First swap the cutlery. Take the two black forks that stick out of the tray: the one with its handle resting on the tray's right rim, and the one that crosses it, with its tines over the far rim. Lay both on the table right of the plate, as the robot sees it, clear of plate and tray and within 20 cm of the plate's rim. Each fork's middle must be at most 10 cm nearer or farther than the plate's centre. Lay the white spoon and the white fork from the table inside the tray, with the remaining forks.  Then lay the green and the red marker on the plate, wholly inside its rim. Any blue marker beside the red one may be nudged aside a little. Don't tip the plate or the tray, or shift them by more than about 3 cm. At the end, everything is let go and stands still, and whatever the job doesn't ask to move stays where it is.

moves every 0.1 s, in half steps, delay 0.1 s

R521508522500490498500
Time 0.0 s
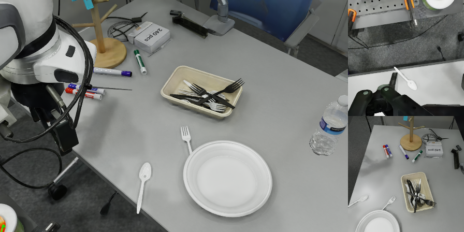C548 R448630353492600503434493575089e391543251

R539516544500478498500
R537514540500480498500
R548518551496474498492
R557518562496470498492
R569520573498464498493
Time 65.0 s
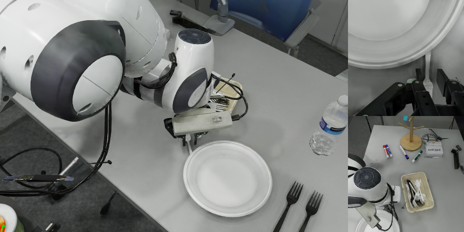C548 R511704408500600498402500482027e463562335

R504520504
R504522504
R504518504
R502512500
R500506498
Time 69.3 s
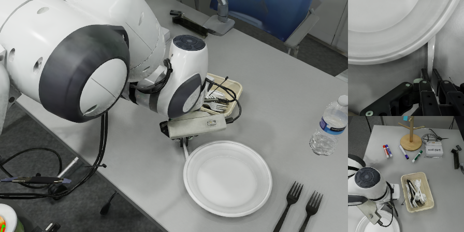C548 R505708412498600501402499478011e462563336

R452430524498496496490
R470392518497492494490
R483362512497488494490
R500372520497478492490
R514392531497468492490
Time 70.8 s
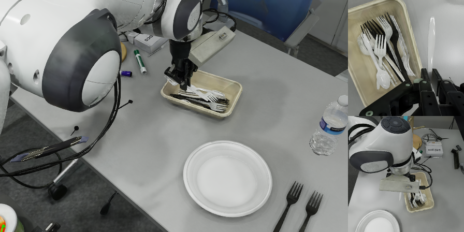C548 R511679441505600497443500418011e461569342

R549534577493458493490
R549550577495466493490
R542570564497480492490
R536582550499490492490
R528580537499496492490
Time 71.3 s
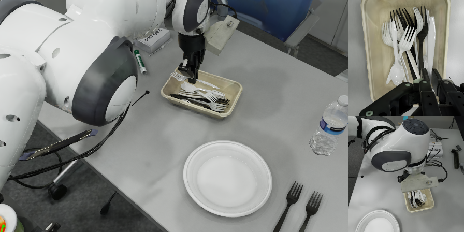C548 R515686450506600496457499410011e463582348

R526560529499498492490
R523546524499498490490
R521536522499498490490
R518532518499498490490
R516526514499498490490
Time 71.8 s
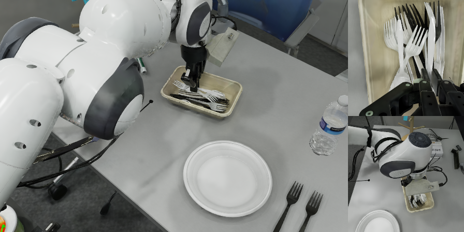C548 R516695452505600496457498410011e464591351

R516524512499498490490
R516524512499498488490
R517524512499498488490
R517522512501498488490
R515518508501498490490
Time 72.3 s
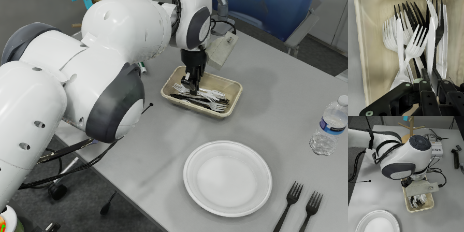C548 R516699451505600495457497410011e464594352

R513514507501498490490
R513510507501498488490
R513510509501498488490
R513510509501498488490
R513510509501498490490
R513510507501498490490
R513510507501498490490
R511510507501500490490
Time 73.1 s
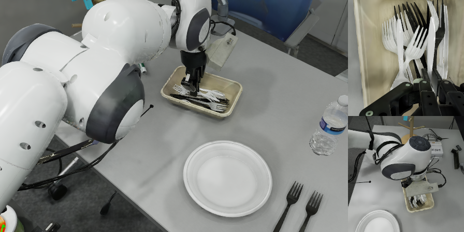C548 R517699452507600495458498409011e464594352

R505508506501500494490
R502504504
hold
hold
R502496498
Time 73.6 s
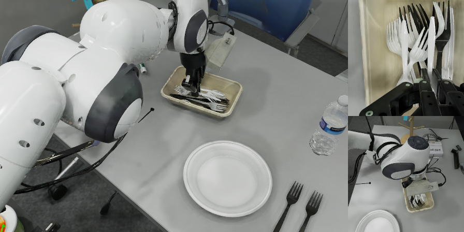C548 R518701452510599496459500409011e464595353

hold
hold
hold
hold
hold
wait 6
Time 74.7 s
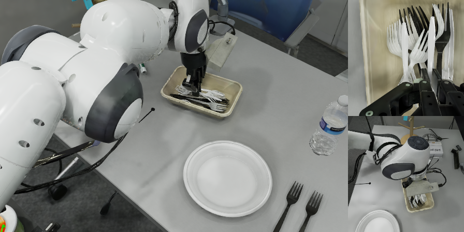C548 R518700452510599496458500409011e464595352

R496500498
R496502498
R496502498
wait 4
R500500500500500500522
R500500500500500500522
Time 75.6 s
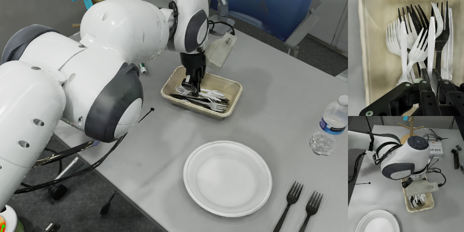C548 R518700452509599496458500409011e464595352

R500500500500500500522
R500500500500500500513
hold
hold
hold
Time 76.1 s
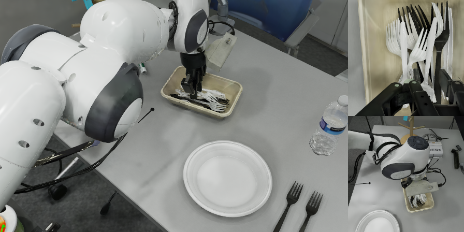C548 R517700452509599496458500409034e464593352

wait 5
R498468496
R495438493
R481398488
R462370484
R435392477
R412426470496498504500
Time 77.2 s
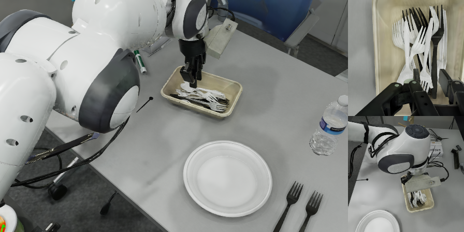C548 R515684453511599498459502409034e462584350

R397460466497496506500
R422488469496498504500
R425498474498498504500
R423502479
R411500482502498504500
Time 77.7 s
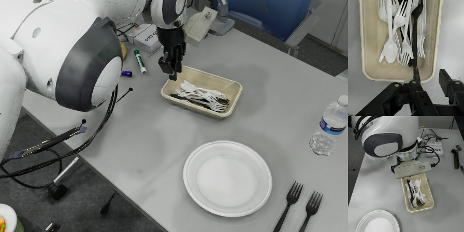C548 R499680449508600496462499407034e458571346

R426498486
R424494489502498504500
R420494491
R411496494502498504500
R427498498
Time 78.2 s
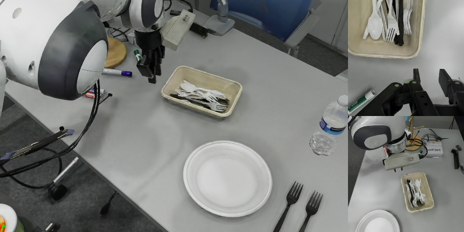C548 R482680447506600496465499406034e453564344

R424500503
R422502505502500504500
R412504508504500504500
R429502510
R427502512502500504495
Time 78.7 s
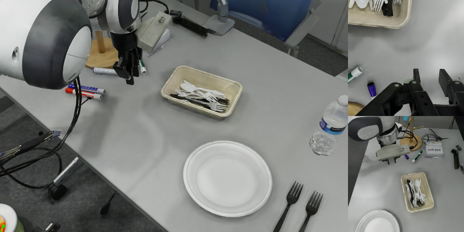C548 R468681447505600497468499405034e449562343

R425504517502498504495
R416506522505498506500
R432506520504500504500
R428508524504500504500
R427510529502500504500
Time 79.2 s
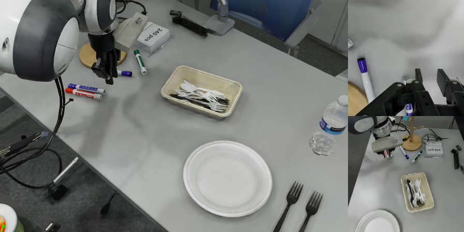C548 R453683449504600498471499404028e445561345

R417512534503500506500
R433512532
R436518536503500506500
R440522537503500506500
R444524541505502506500
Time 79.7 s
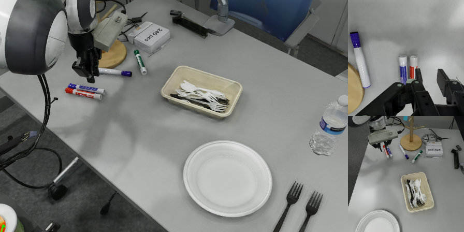C548 R441683450503600498473499404028e441561346

R448524542505502506500
R457522543
R469518542
R477516541
R481514540
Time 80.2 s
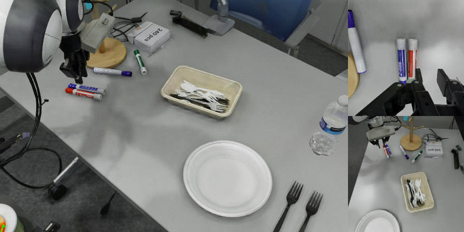C548 R433686452502600499474499403028e439563348

R480514539
R480514539502502504500
R480514539
R480514537
R484514536
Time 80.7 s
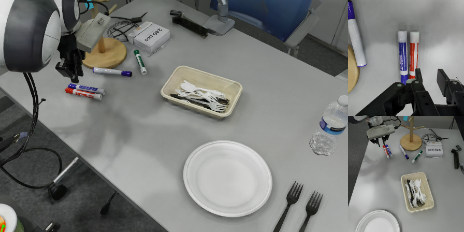C548 R430686454501600499475500403028e438564349

R490512533
R493512531
R497510530
R497510529
R499508526
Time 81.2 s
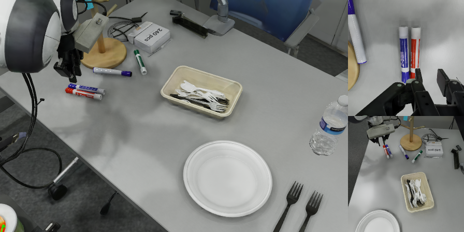C548 R428687455501600500474500403028e438565351

R501504522
R502498516
R503496508
R504494500
R501494494
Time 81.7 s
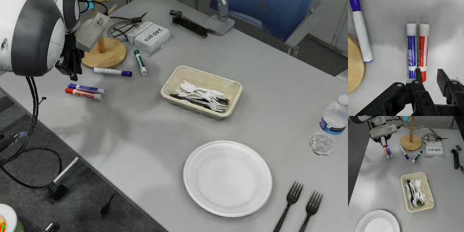C548 R428688459500600501473501404028e438568352

R501496494
R501496494
R501496494
R501496494
R502496496
R502496496
R502496496
R502496496
R500496496
R499498494
R499500494
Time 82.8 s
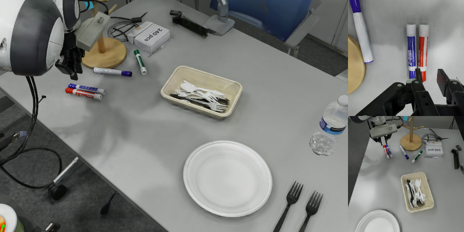C548 R428688458500600500473500404028e438568352

R499502494
R500502496
hold
hold
hold
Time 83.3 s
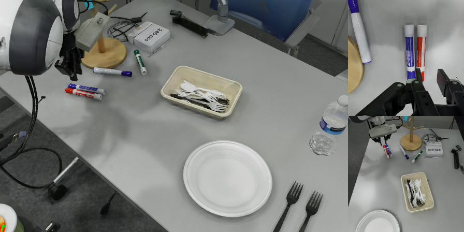C548 R428688457500600500473500404028e438567352

hold
R522514495
R543526487
R545546489
R536554494
R520558502
R507550509
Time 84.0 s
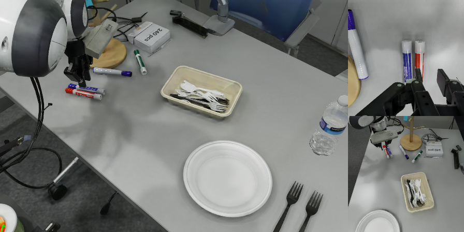C548 R435694454501600499473499404028e439568352

R500546514
R498542516
R498536518
R500536518
R500534520
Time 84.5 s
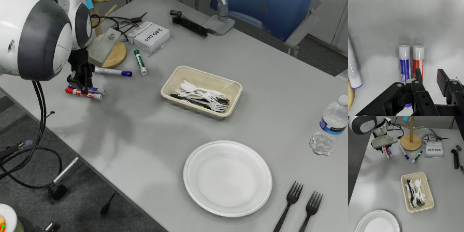C548 R435699453500600498472498404028e440570353

R500536520
R500530520
R500526518
R502520514
R502518514
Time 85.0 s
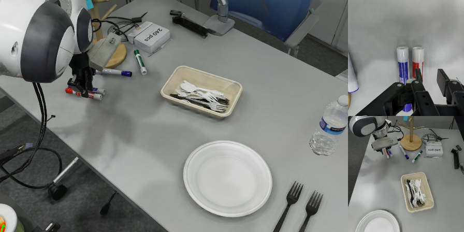C548 R435701453499600498472498404028e441572354

R502516514
R500516514
R500516514
R500516514
R499516512
R499512510
R499506510
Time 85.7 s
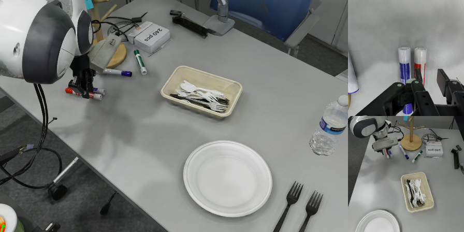C548 R435703454500600500474500403028e441573354

R499500510
R499496508
R498496504
hold
hold
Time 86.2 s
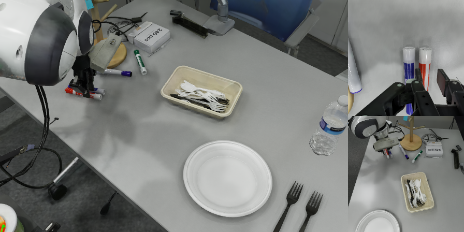C548 R435703455500600501474501404028e441574355

R500500496
R502500496
R502500496
R502500496
R502498496
hold
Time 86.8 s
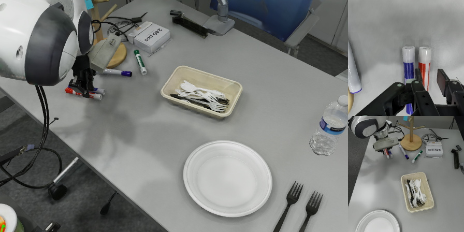C548 R435703455500600500473500404028e441574355

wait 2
R500504498
R500508498
R500514498
R500518500
R500520500
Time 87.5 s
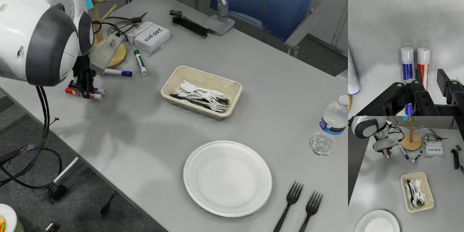C548 R435704454500600499473499404028e441574355

R500520502
R500520504
R500522504
R501518506
R501512508
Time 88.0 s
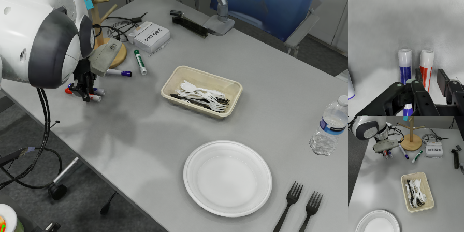C548 R435707454500600498473498404028e442576356

R501508508
R501504508
R501504508
R503504506
R502504502
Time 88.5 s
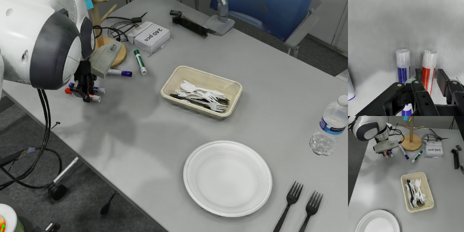C548 R435708455499600500473500404028e442576356

hold
hold
hold
hold
hold
